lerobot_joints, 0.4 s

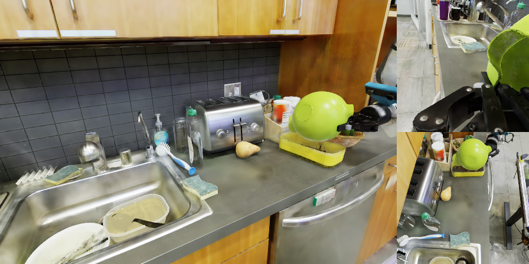R joints -39 19 -15 -131 53 78 14, 357 -122 158, 24 95 -18, 97 -23 8, 5. Camera -4 573 403, 85 -41 -34, -45 -89 -6
{"j1.pos": -39.0, "j2.pos": 19.4, "j3.pos": -14.8, "j4.pos": -130.6, "j5.pos": 53.1, "j6.pos": 77.6, "j7.pos": 14.2, "grip.pos": 6}

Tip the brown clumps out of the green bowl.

{"j1.pos": -42.1, "j2.pos": 26.3, "j3.pos": -14.2, "j4.pos": -125.6, "j5.pos": 56.8, "j6.pos": 69.2, "j7.pos": 11.1, "grip.pos": 0}
